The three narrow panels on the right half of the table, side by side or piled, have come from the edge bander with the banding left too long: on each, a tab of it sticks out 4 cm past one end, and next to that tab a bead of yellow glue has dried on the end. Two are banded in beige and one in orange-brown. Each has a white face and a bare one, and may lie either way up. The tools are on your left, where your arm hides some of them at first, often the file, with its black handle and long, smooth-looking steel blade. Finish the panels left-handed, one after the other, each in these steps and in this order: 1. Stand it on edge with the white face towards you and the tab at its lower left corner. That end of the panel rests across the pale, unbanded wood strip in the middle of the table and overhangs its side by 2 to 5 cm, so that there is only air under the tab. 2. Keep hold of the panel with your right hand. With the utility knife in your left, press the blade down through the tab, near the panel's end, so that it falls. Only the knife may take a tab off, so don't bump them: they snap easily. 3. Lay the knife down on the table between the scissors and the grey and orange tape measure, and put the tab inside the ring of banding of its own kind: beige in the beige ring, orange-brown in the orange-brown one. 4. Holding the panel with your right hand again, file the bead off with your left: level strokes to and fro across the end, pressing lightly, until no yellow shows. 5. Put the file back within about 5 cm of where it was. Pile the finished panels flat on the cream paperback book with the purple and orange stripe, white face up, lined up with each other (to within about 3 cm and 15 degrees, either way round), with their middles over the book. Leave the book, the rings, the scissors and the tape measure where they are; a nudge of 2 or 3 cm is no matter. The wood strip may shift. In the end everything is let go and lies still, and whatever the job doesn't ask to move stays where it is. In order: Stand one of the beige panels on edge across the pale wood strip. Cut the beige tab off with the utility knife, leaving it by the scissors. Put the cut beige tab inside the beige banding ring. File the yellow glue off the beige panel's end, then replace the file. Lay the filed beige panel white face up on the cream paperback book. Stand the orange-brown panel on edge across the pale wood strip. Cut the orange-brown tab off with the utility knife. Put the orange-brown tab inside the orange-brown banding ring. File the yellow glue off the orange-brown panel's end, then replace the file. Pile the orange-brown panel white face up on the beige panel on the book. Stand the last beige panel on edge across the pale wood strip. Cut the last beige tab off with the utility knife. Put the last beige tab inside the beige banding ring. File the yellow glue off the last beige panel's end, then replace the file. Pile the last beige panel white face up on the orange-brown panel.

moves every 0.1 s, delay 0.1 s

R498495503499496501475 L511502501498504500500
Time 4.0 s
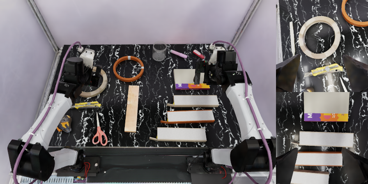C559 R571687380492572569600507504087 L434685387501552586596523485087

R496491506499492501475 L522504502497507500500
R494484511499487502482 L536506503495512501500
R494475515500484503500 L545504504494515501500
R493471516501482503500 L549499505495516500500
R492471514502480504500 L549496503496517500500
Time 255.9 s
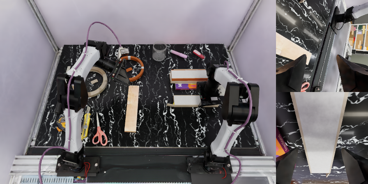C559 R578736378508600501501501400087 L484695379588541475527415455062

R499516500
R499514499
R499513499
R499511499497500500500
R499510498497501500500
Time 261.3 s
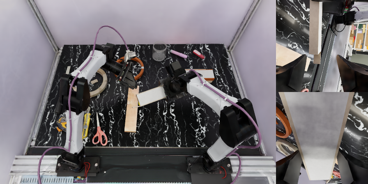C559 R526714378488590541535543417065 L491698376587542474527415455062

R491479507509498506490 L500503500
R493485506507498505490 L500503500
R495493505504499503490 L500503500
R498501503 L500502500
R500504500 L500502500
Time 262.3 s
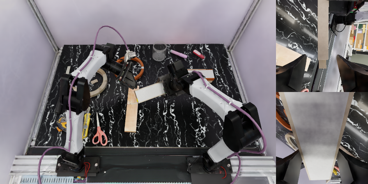C559 R523708380482585549533552421065 L491699376587542474527415455062

hold
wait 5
L508503497
L516506494501501501500
L524510492
L528512490502501502500
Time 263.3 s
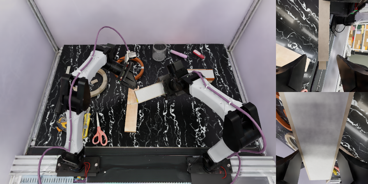C559 R523708380482586549533552421065 L493700376587542473528414457062

L526510491503500502500
L518504497505499501500
L513500500506498500500
L510497501507498500500
L509497500507499500500
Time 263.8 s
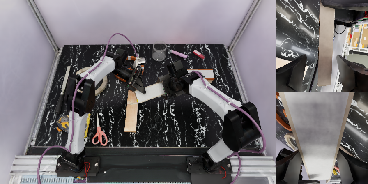C559 R523708380482586548533552421065 L502705372586542470528413460062

L508497500507499500500
L509497498507500500500
L509498497507499500500
L508497498507499500500
L506496499507499500500
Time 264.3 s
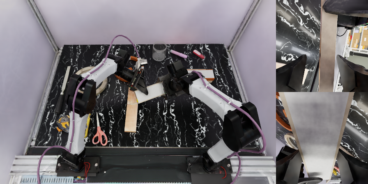C559 R523708380482586548533552421064 L505707372586542470529413460062

L504493501507499500500
L502493501507499500500
L500493500507499500500
L500493500507500500500
L500493499506500500500
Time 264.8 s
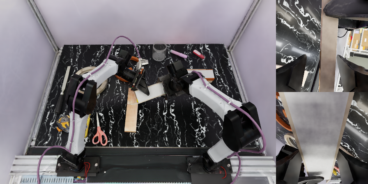C559 R523708380482586548533551421064 L506708372586542471529413460062

L501492500506500500500
L501495500504500500500
hold
L499503500500500501460
L499504500499500501460
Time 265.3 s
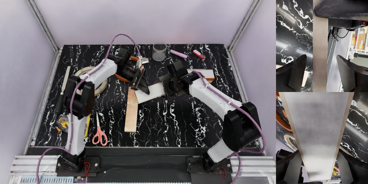C559 R523708380482586548533551421065 L506705372586544474529416454057

L499504500499500500460
L500503500499500500476
L500502499499500500478
L500502499499500500478
L500502500499500500478
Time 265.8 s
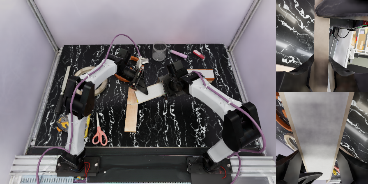C559 R523709380482586548534551421065 L506705372586544474529416454023

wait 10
R500499501500500500524
R500499501500500500524
R500499501500500500522
R502505497
R503507496 L500497499
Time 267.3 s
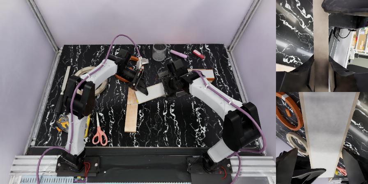C559 R523707381481585549533553422087 L506706372586545474530416455022

R502507496 L500497499
R502507496 L500497499
R503505496 L500497498
R503504495 L500497498
R507491488 L500498498
R511479481 L500498498
R511477480 L500498498
R518467479 L498500498506502500490
R522463481 L497501498510504500490
R524467481 L496502498513504500490
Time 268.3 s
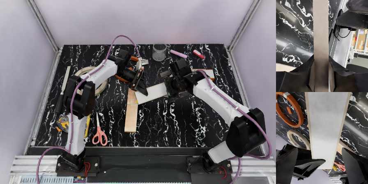C559 R525700377481585550533553422087 L505707371585545473531416455022

R534472483498498498500 L493502498519506501490
R540478484497496498500 L491503497523507503490
R537486486496495497500 L493497500524507502490
R525493482496487496475 L492494501528508502490
R511498478497479495475 L490494501531509502490
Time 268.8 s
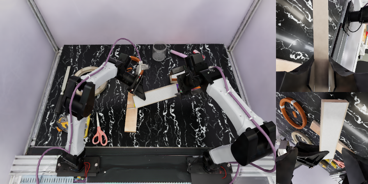C559 R538691375483585551532553422084 L503713369582551473530423444022

R503503474498473494482 L486499501533511503490
R502504473499471493500 L485500503535512504490
R501506473499470493500 L486500507535513504490
R502508472499469492500 L485501508535514505490
R504511472499469493500 L484501509535514505490
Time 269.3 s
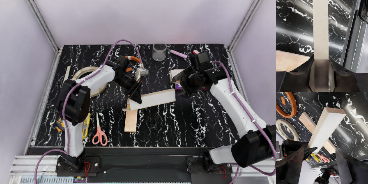C559 R539691370476586546556551435062 L498715365576561478524442422022

R504511472499469493500 L483501509535515505490
R505511472500469494500 L482500510535515506490
R504510472500468494500 L483498512535516506490
R504510473501468495500 L483497513535516507490
R504509473501468495500 L483497513534516507490
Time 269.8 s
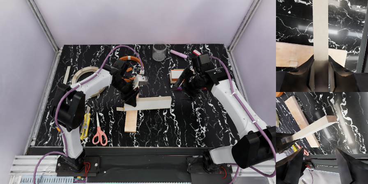C559 R540693364470587540579546459062 L491719363568572484511468406022

R505509474502468496500 L485496513529513506490
R505508474502469496500 L489495514525511505490
R505508474503469497500 L494493516519507503490
R504508475503469498500 L497492516515504501490
R504507476504468499500 L499491514512502500490
